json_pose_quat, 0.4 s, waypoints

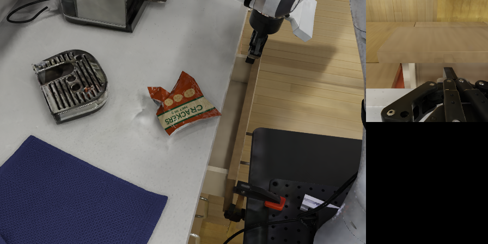R 482 219 173, 3 16 -99, -100 8 -2, 0. Camera -391 252 968, 62 10 -77, 16 -99 0
{"arm": {"position": [0.482, 0.219, 0.173], "rotation": [0.065, -0.678, 0.731, 0.049], "gripper": 0.000}}

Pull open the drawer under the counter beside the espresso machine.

{"arm": {"position": [0.476, 0.223, 0.181], "rotation": [0.087, -0.674, 0.733, 0.034]}}
